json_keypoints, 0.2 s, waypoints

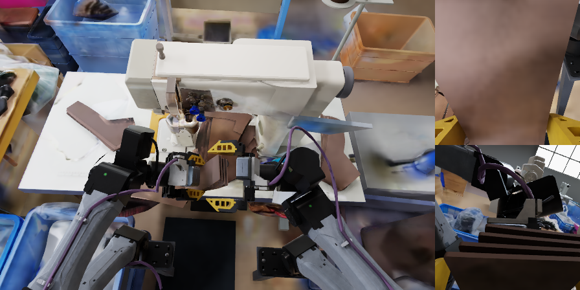R 128 18 333, -3 100 3, 95 2 32, 93. L 157 48 241, 14 -89 -44, -97 -2 -26, 59. Camera -94 7 864, 49 1 -87, 5 -100 2
{"right": {"points": [131.2, -101.7, 330.2, 74.0, 17.1, 315.4, 181.1, 19.4, 351.3]}, "left": {"points": [140.4, 154.6, 293.6, 118.9, 47.2, 230.8, 194.7, 48.8, 251.2]}}

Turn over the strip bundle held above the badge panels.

{"right": {"points": [131.2, -100.9, 330.3, 74.1, 18.0, 315.4, 181.3, 20.1, 351.2]}, "left": {"points": [140.4, 154.6, 293.6, 128.7, 47.5, 233.4, 184.9, 48.6, 248.6]}}
